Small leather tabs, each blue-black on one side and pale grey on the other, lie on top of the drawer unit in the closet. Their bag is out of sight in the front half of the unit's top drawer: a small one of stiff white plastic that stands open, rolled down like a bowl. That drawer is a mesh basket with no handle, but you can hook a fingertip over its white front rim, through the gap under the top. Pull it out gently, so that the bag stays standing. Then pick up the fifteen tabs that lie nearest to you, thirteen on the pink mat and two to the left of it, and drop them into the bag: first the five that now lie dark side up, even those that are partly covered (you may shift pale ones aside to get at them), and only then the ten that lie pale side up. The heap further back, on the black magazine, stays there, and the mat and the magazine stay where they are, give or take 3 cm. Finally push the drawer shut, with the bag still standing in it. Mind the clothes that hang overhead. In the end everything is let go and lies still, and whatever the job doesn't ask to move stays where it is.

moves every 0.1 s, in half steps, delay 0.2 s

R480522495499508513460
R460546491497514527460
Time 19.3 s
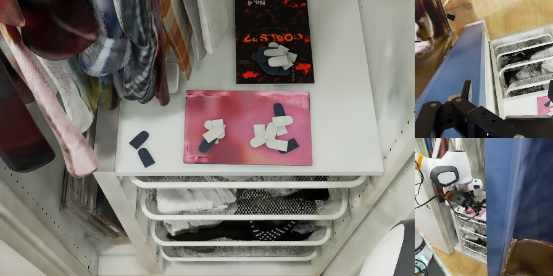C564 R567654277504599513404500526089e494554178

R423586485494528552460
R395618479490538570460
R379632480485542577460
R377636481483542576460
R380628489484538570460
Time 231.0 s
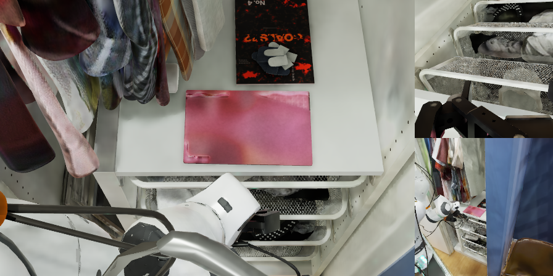C564 R513721323535584542406530516088e454582254

done
